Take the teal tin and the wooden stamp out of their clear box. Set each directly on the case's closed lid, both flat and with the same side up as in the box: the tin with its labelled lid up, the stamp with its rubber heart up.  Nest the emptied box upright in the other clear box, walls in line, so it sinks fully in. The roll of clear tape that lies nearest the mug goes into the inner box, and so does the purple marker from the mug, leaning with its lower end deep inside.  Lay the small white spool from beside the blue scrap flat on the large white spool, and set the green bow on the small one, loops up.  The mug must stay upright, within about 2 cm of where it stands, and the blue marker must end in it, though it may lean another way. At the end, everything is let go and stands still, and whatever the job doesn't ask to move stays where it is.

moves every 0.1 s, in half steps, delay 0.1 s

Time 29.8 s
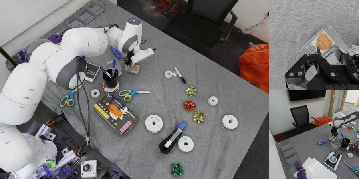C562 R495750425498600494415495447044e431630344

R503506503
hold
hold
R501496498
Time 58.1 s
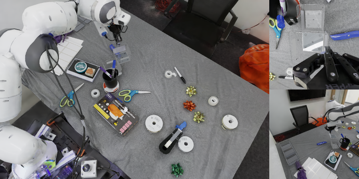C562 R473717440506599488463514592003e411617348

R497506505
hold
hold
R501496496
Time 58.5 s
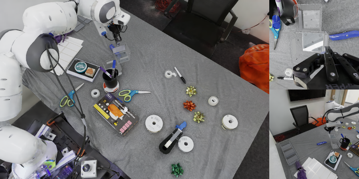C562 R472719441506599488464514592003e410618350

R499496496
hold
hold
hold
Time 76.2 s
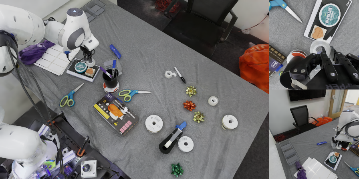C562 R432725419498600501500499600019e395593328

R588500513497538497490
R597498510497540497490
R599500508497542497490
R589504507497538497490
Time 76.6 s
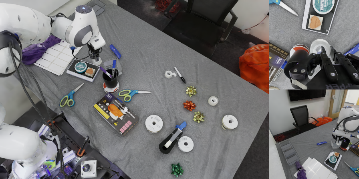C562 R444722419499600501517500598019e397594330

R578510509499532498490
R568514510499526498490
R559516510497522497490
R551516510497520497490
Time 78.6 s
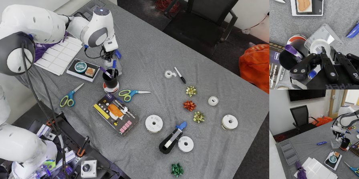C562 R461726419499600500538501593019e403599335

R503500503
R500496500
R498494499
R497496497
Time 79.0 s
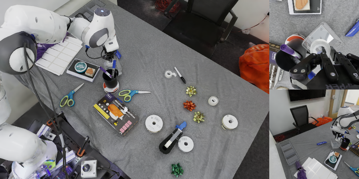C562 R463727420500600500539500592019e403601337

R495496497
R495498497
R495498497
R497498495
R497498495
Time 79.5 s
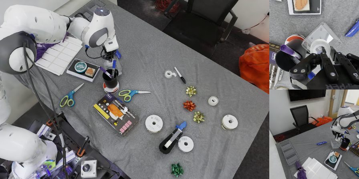C562 R463727420501600500539500592019e403601337

R497498495
R497498495
R497498495
R495512495496498501490
R493526494492498500490
R495548495492498500490
R497568495492498500490
R503580497494498500490
R505582503
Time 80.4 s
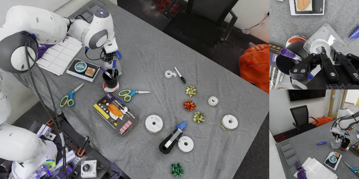C562 R461732418500600497538503592019e403602338

R508568510
R507558514
R508548517
R507536519
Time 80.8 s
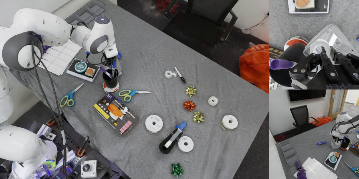C562 R461741417501600495538504592019e404606342

R507532519
R507530519
R508532517
R508534517
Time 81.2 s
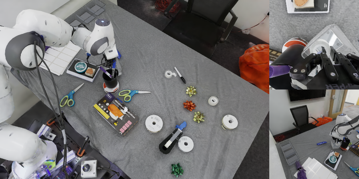C562 R461744417501600495538504592019e404608343

R508530517
R508532517
R508532517
R506528516
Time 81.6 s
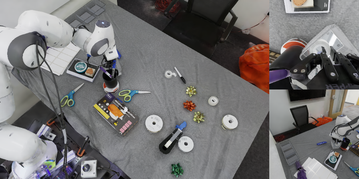C562 R461746417501600495539504592019e405609344

R506524516
R507520514
R507518514
R507516514
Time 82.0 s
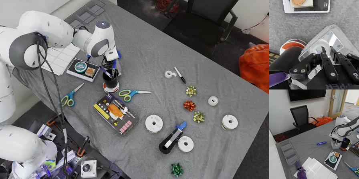C562 R461747417501600495539504592019e405610345

R507516514
R508512510
R504506507
R501500504
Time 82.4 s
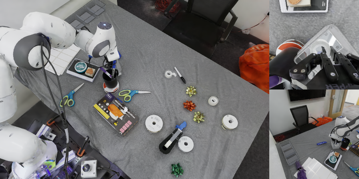C562 R462749419500600496538504592019e406611346

hold
R498496501
R496496499
R497498497
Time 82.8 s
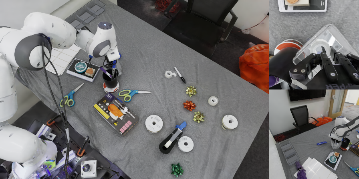C562 R462750420500600496537503593019e407612346

R497498497
R497498497
R497498497
R497498497
R497498497
R497498497500500500514
R497498497500500500508
R497498497500500500508
R499498498
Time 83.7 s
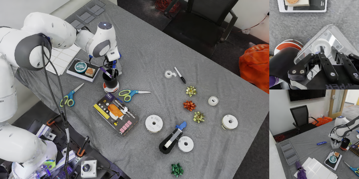C562 R462750420500600496537503593026e407612346

R499498496
R499498496
R499498496
R499498496
R499498496
R501496496
R501496498
hold
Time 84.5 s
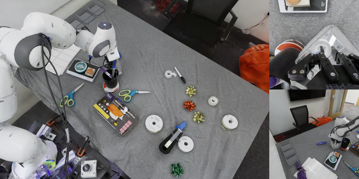C562 R462749419500600496537503593026e406612346

hold
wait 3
R502488499
R501474498
R500450500
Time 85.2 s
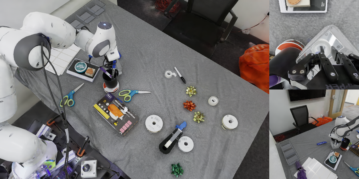C562 R462749419500600497538503593026e406611345

R498428499
R497402497
R495382495
R483374464496498501518
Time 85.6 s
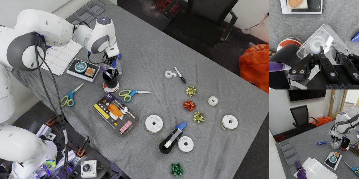C562 R462739421501600499537501593026e405606342

R470374434496496501518
R453386398496496501515
R440394376498494501505
R442438383
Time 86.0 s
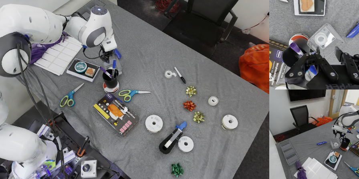C562 R459722415500600500535500594045e401596331

R450474400498496499500
R463502424
R479514449
R493520471
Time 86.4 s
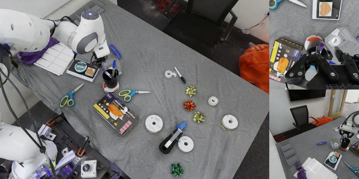C562 R451717401498600500533501594045e398587318

R503520488
R511518499
R514516504
R515518506
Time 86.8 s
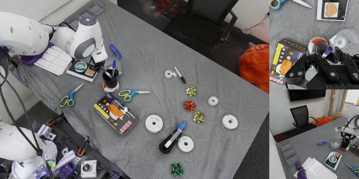C562 R449720398498600500533501594045e397587316

R514520508
R516524510
R515520512
R515516514
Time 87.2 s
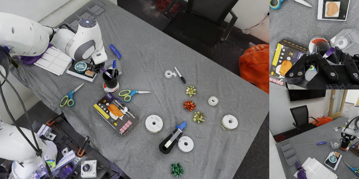C562 R449722397499600500533500594045e397587317

R515512514
R515508514
R513506514
R511504513
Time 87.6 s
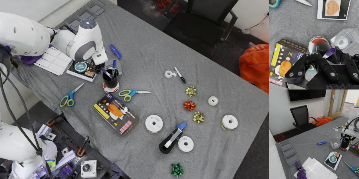C562 R450723397499600500533500594045e397588318

R510500511
R507500506
R506498502
R503498497
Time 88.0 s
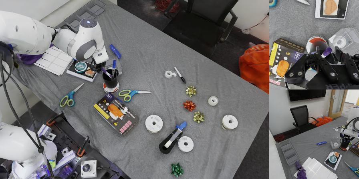C562 R451724399500600500532500595045e398588320

R501498496
R499498496
R499498496
R497498495
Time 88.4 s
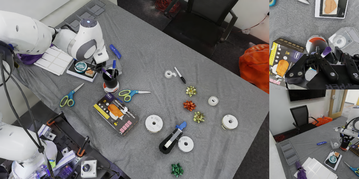C562 R452724399501600500533500594045e398588320

R497498495
R497498497
R497498497
R497498497
R497498497499498502460
R497498497499498502460
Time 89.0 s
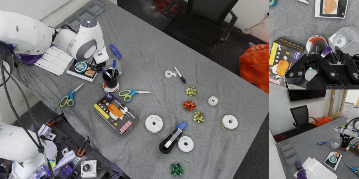C562 R452724399501600500533500594043e398588320

R499498498499498502460
R499496498500498500470
R500496500502498501480
R500496500502498501486
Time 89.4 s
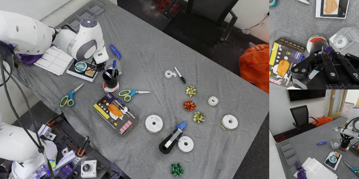C562 R451724399500600499533501594014e398588320

R500496500502498501487
R500496500502498501487
hold
hold
hold
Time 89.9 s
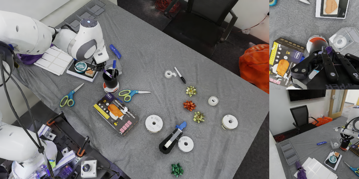C562 R451723399500600499532500595014e398588320

hold
R489486501
R480472505
R471458507
R465448507
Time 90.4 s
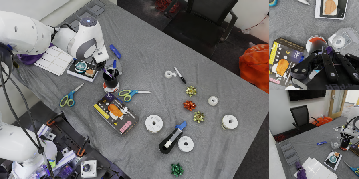C562 R451721400500600500531500595014e398588318

R456434509
R449422511
R444412514
R444406516497504497490
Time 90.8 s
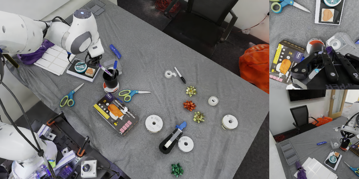C562 R445712402499600501530499595014e395585312

R461406521497498497490
R479410523497490497490
R503418534497476497490
R520426543497462497490
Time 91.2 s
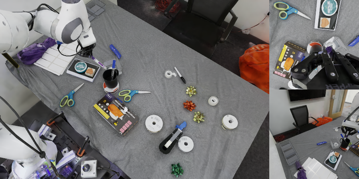C562 R439697404499600501527499596014e393582305

R529462555497454497490
R530496564497450497490
R533540571497448497490
R531570577494450498490
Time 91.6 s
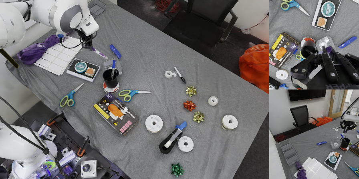C562 R441688410500600502503498600014e393583306

R525572569494464500490
R523574568498472499490
R520568563500478500490
R520560557502480499490
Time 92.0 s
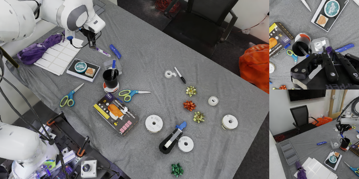C562 R443696416499600499483501599014e395586316

R518550550502486499490
R514546541502492499490
R509542536
R508540531
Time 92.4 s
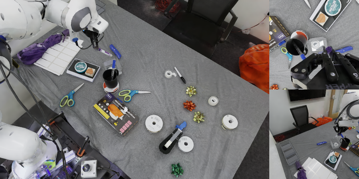C562 R445701419499600498476501597014e396589321

R507540529
R507540529
R507540527
R507540527
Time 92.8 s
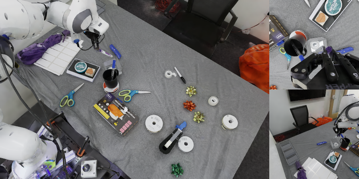C562 R445704420499600498475501597014e397590323

R506534524
R506528524
R504522524
R504520524
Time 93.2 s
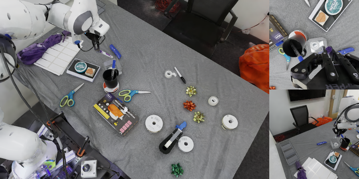C562 R445706420499600498475502597014e397590324

R504520524
R504520524
R505518520
R505514514
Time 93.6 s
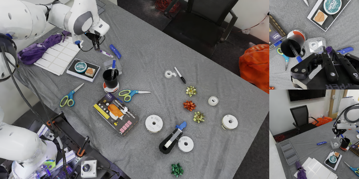C562 R445708422499600499476500597014e397591325

R504508509
R501502504
hold
R499494498
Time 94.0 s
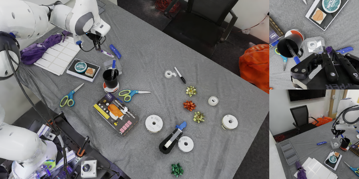C562 R446710423500600500476500597014e397592327

R499496498
R497496495
R497498495
R497498495
R497498495
R497498495
R497498495
R497510495500498500490
R495524495500494500490
R495546495
R497566497
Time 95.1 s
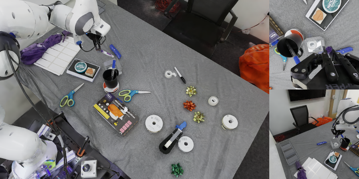C562 R446710423500600500474500597014e398592327

R498580499
R501582502
R503566503
R505556503
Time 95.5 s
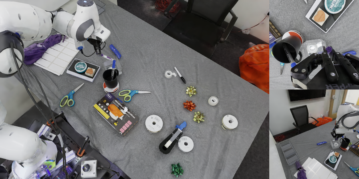C562 R445719423500600499473501596014e398594330

R503546503
R503536503
R503532503
R501530502
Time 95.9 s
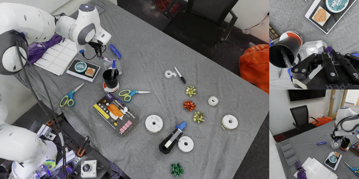C562 R445725423500600499473501596014e399597333

R501530502
R501532502
R501526502
R504528501
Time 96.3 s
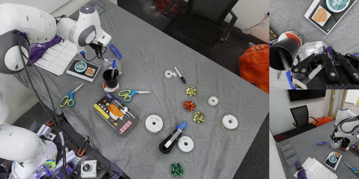C562 R445728423500600499473501596014e399598334

R504528501
R502524501
R501520502
R501514502
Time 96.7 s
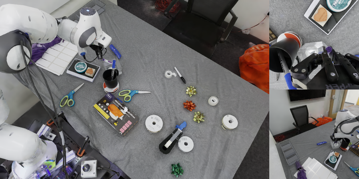C562 R445730423500600499473501596014e400599335

R501512502
R501510502
R501512502
R502510501
R502508501
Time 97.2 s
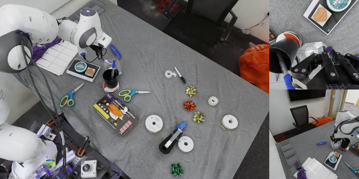C562 R445731423500600500473500596014e400599336

R500504500
hold
hold
hold
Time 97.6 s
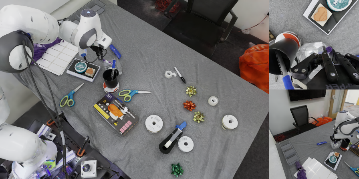C562 R446732423500600500473500596014e400599336

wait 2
R500498500500500500521
R500498500500500500521
R500498500500500500520
R500498500500500500511
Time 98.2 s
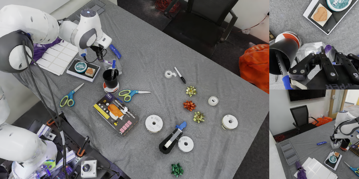C562 R446732423500600500473500596028e400599336

hold
hold
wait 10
R500476500
R501454498
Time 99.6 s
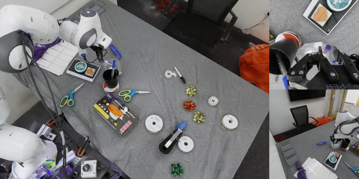C562 R446731423500600500473500596034e400599336

R506430491
R512414480
R528420458496504501540
R546432438494506500540
